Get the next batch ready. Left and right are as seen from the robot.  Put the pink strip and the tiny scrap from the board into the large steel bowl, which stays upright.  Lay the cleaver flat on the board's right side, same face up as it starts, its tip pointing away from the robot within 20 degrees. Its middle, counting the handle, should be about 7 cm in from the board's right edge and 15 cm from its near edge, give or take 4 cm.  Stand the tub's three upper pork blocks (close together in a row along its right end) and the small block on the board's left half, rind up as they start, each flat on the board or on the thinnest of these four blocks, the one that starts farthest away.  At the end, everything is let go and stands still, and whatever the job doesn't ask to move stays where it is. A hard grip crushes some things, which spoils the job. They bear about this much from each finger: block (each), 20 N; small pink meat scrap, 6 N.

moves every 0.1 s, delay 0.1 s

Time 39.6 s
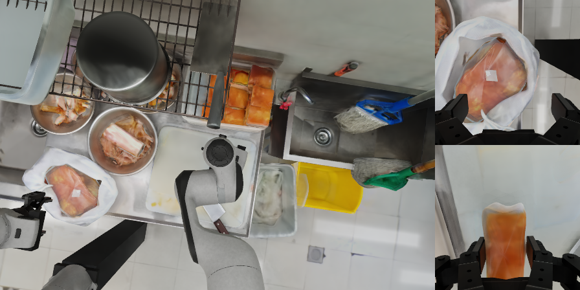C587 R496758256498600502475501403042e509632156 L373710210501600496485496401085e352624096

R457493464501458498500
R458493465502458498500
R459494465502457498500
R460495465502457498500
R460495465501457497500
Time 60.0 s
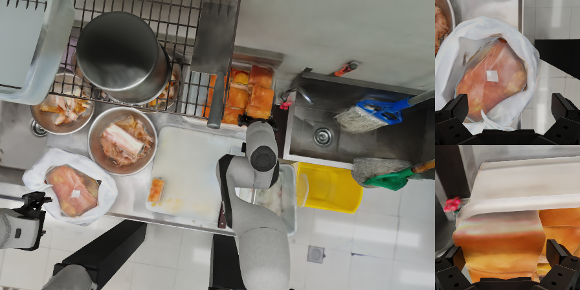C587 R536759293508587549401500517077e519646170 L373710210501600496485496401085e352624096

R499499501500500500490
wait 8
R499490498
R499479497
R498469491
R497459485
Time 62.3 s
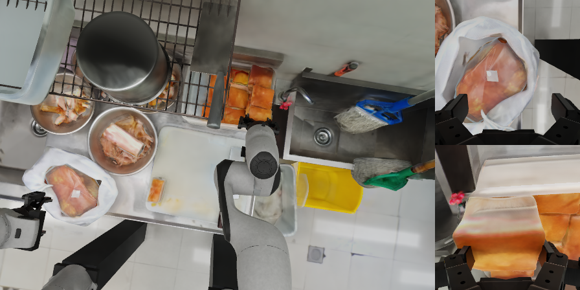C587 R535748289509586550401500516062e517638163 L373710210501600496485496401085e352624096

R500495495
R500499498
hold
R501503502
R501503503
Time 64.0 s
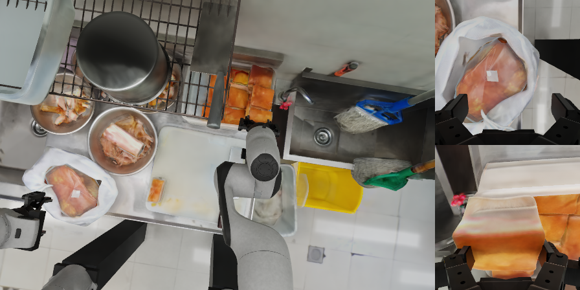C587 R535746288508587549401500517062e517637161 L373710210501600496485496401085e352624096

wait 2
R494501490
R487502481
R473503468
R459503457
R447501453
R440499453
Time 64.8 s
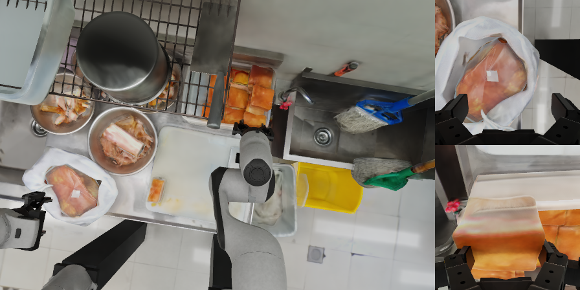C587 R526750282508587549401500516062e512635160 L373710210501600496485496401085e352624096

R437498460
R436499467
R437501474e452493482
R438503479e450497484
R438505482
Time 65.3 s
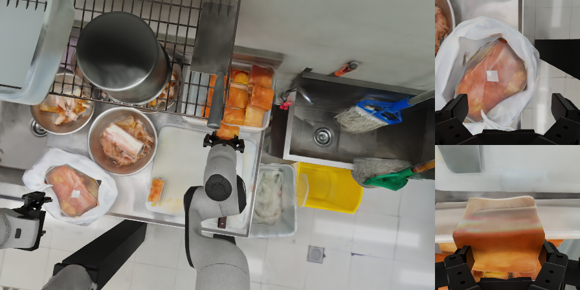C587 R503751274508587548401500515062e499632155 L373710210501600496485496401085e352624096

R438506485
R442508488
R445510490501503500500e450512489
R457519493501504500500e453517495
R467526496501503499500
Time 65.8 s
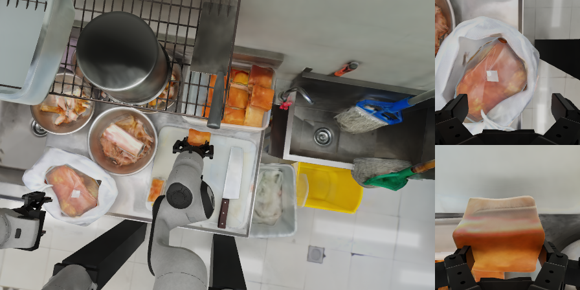C587 R478753269506587549401499515062e483634151 L373710210501600496485496401085e352624096

R484532500
R499533504
R507526507502502499500
R506520507e486518511
R503510506e489512506
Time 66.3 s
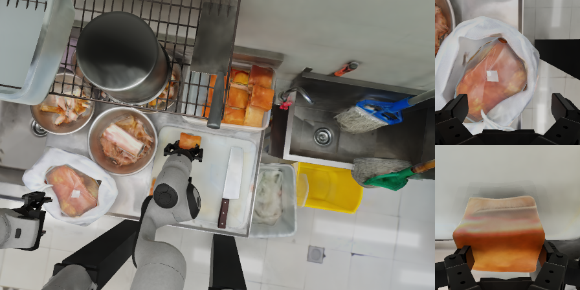C587 R472766267508588547401500517062e473641153 L373710210501600496485496401085e352624096

R500503505
R498498504503499499522
R499498502502499499522
R500498501502499499519
R501500500501500499511
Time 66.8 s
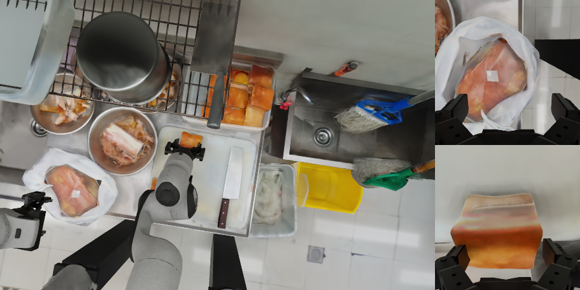C587 R471766269508587549402499517078e471643155 L373710210501600496485496401085e352624096

R503501499
R503502498
R503502499
R503501498
R502501498
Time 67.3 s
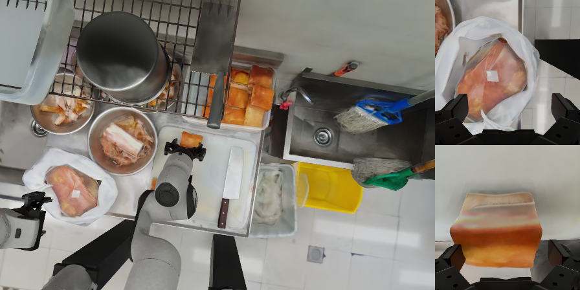C587 R471766269508587549401500517085e470643155 L373710210501600496485496401085e352624096

hold
hold
hold
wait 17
R499488500
R499477500
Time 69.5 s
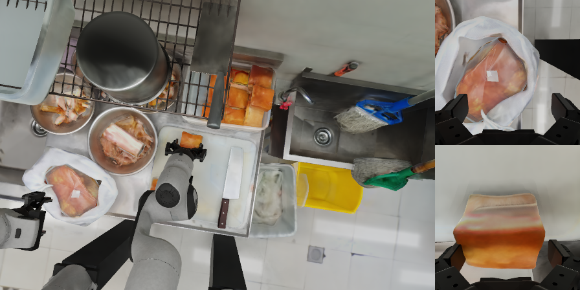C587 R472766268509586549402500517085e471643154 L373710210501600496485496401085e352624096

R510466501
R521460500
R546468500
R566478500497498499500e541478500
R582487501496496499500e551481508
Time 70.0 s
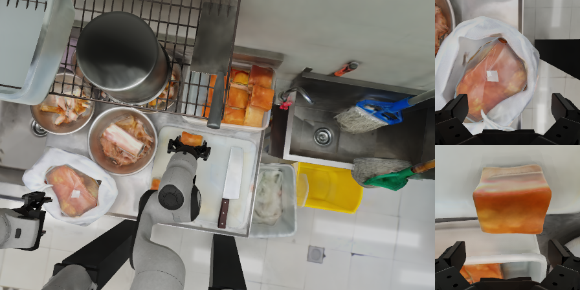C587 R478755270509585552402498520085e475638151 L373710210501600496485496401085e352624096

R589492502496496499500
R586492508497496500500
R582490513498495500500
R574489526499496501500
R568488540499496501500
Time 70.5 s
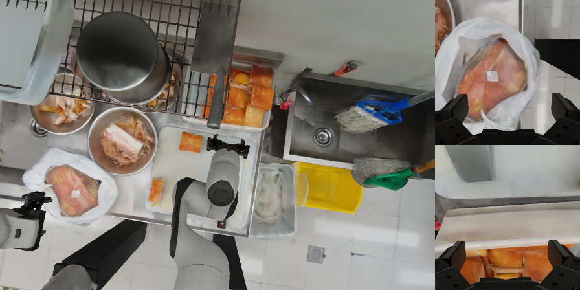C587 R513752272510586550402500520085e493633155 L373710210501600496485496401085e352624096

R556488557499496501500
R547490570499497501500
R534496574
R525503574
R516508562499497499500
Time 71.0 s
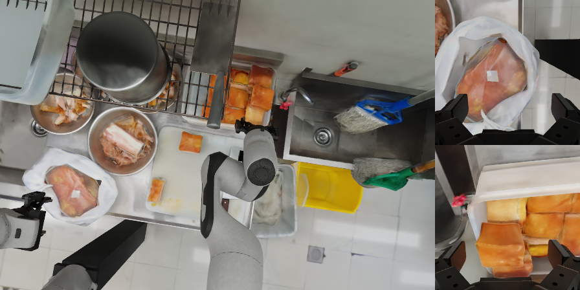C587 R534744288509586550402499520085e504637162 L373710210501600496485496401085e352624096

R511511551499497499500
R508511535
R506510523
R505508515
R504506511
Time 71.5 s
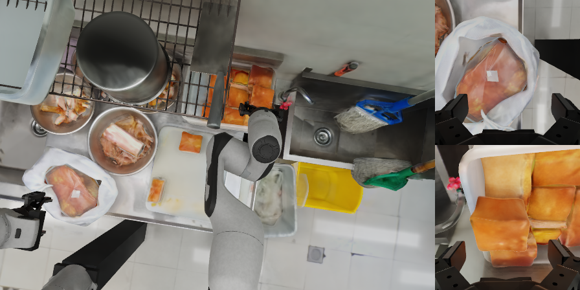C587 R536745300510586550402500519085e505645169 L373710210501600496485496401085e352624096

R503505509
R503505508
R503505508
R503504506
R502503504
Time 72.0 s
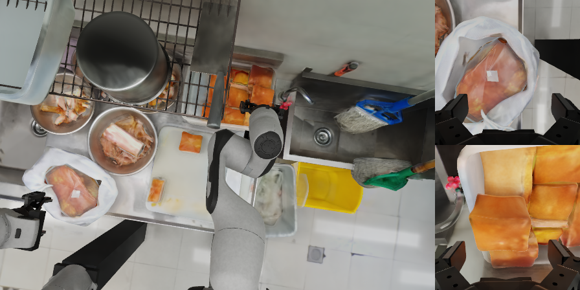C587 R537746302509587549402499518085e505646171 L373710210501600496485496401085e352624096

hold
hold
R498498499
R499498498
R499498498
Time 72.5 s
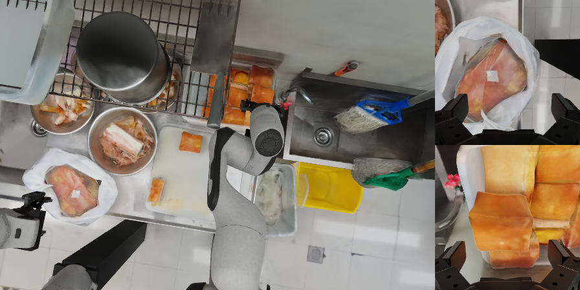C587 R538747303508587549401500517085e506648172 L373710210501600496485496401085e352624096

R500499497
R500499497
R499499497
R500499497
R500499497
R501506502
R502513507
R504522513500499500500
R505531520
R505532523
R505531524
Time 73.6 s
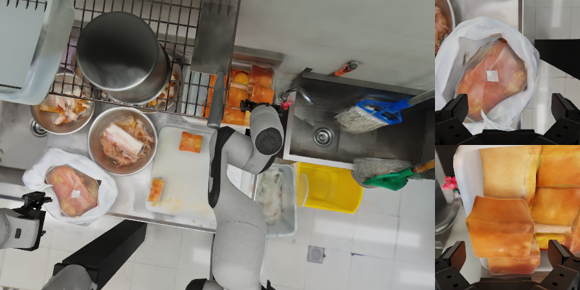C587 R538751304508587548401500516085e507650174 L373710210501600496485496401085e352624096

R504524522
R503517520
R502510517
R502506513
R501504511502500501478
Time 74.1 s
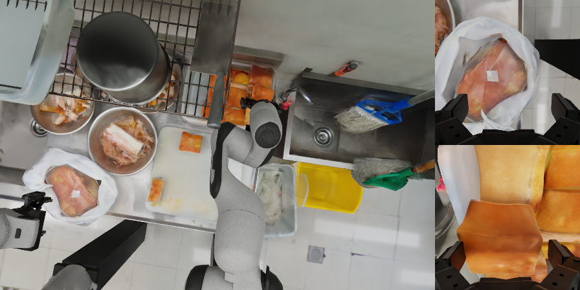C587 R539758308508587548401500516085e507657178 L373710210501600496485496401085e352624096

R501503509501500501478
R501503508501500501481
R501504507501500500490
R501505506
R501505506
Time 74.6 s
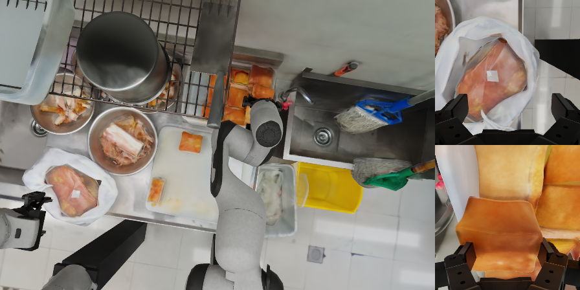C587 R539758309508587549401500516062e508658178 L373710210501600496485496401085e352624096

R501505505
R500505504
R500504503
R501504502
R501504502
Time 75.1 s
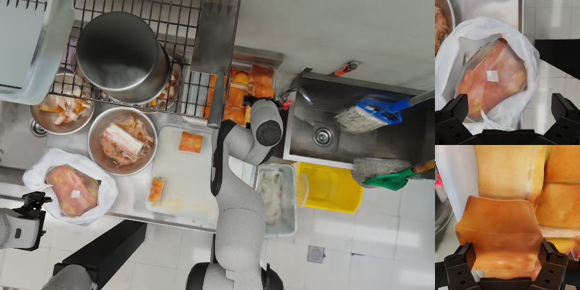C587 R539758310507587549401500516062e508658179 L373710210501600496485496401085e352624096

R501504502
R500494501
R500484499
R499473493
R498462487
R497460482
R497460477
R497470477
R498480477
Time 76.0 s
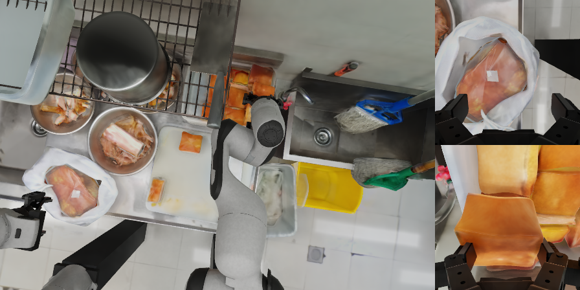C587 R538750310507586551401499516062e508655177 L373710210501600496485496401085e352624096

R499487480
R500490482
R501490484
R501489485
R500489486
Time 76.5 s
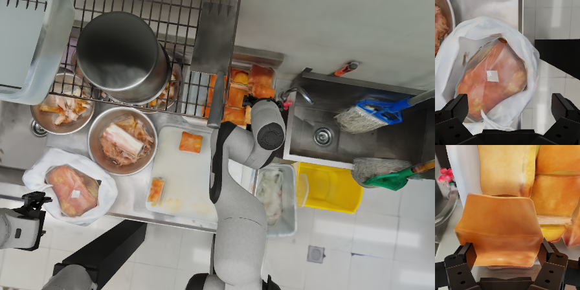C587 R538749308507586550401499516062e507652175 L373710210501600496485496401085e352624096

R500492488
R500498491
R501502494
R501505498
R501504501
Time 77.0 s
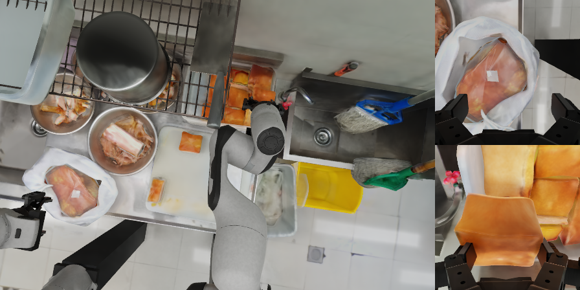C587 R538745304507587549401500516062e506648172 L373710210501600496485496401085e352624096

R501502503
R500501505
R500500505
R500500505
R500500505
R500500505
R500501505
R501501504
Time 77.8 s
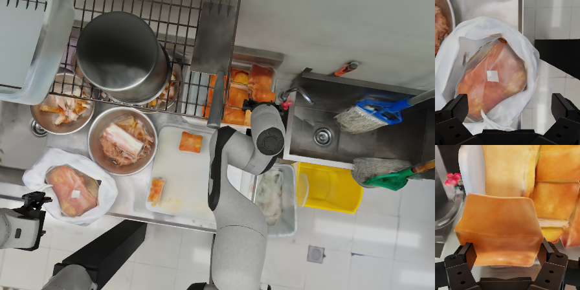C587 R538746304508587549401500516062e506648172 L373710210501600496485496401085e352624096

R501502503
R501502502
R501502501
hold
hold
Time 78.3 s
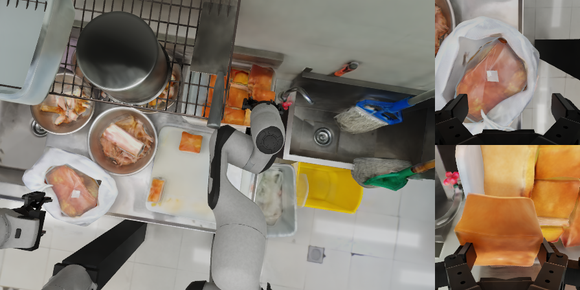C587 R537746305508587549401500516062e506649173 L373710210501600496485496401085e352624096

hold
hold
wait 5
R495500488
R491500477
R484500457
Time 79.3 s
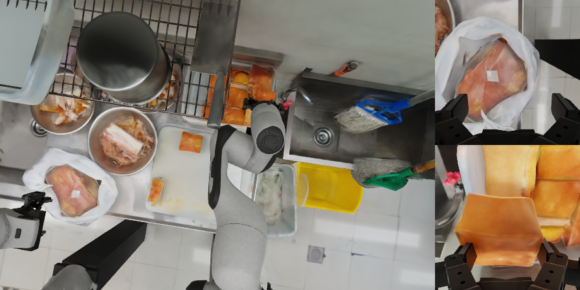C587 R538747305508587549401500516062e506648172 L373710210501600496485496401085e352624096

R476499438
R464498422
R456498410
R449497411
R447498415
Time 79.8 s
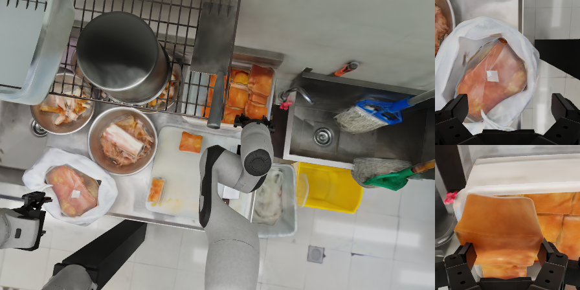C587 R529749288509587549401501516062e502639164 L373710210501600496485496401085e352624096

R444499424
R442503431
R440505439
R440506446
R441504452
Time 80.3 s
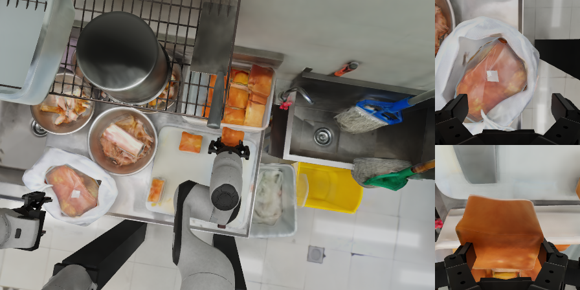C587 R505750266508587548401500515062e491630149 L373710210501600496485496401085e352624096

R442503455
R443503457502501501500
R444504458
R446505459502502500500
R447507460
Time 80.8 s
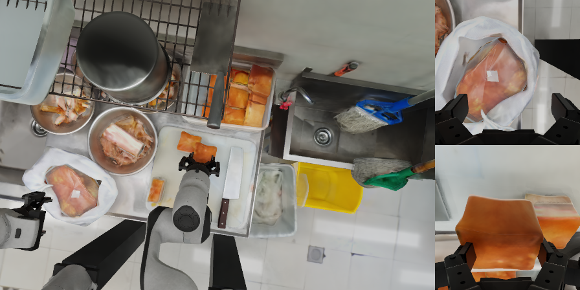C587 R481752252507587548401499515062e479629139 L373710210501600496485496401085e352624096

R455516467
R464526475
R483534487501503499500
R498538496502503499500
R507532502502503499500
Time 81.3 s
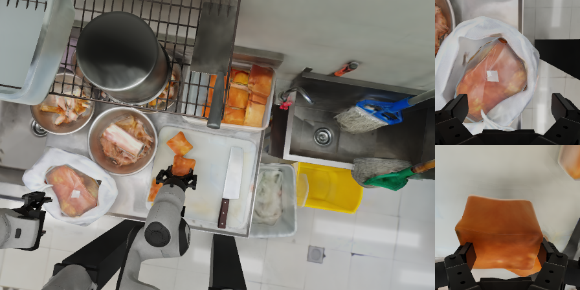C587 R465760243507588548401499515062e469632134 L373710210501600496485496401085e352624096

R510525505502502499500
R508514505502502500500
R504506504
R502504501502501500522e494505503
R502504499502501500522e493505501
